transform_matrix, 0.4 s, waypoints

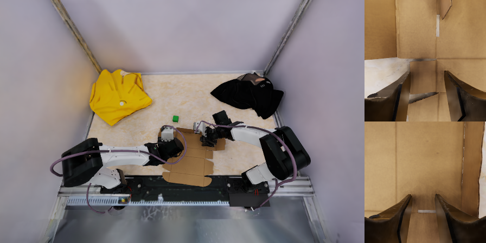R 225 -108 21, 6 69 -72, 99 -11 -2, 33. L 188 70 24, 67 -12 -73, -10 -99 7, 44. Camera -111 -19 855, 49 3 -87, 0 -100 -3
right matrix: 0.095 0.994 0.060 0.225 0.711 -0.110 0.695 -0.108 0.697 -0.023 -0.717 0.021; gripper: 0.033
left matrix: 0.733 -0.100 0.673 0.188 -0.028 -0.993 -0.117 0.070 0.680 0.067 -0.730 0.024; gripper: 0.044

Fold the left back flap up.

right matrix: 0.156 0.987 0.033 0.212 0.754 -0.141 0.642 -0.123 0.638 -0.075 -0.766 0.001; gripper: 0.032
left matrix: 0.523 -0.103 0.846 0.184 -0.046 -0.995 -0.092 0.054 0.851 0.009 -0.525 0.039
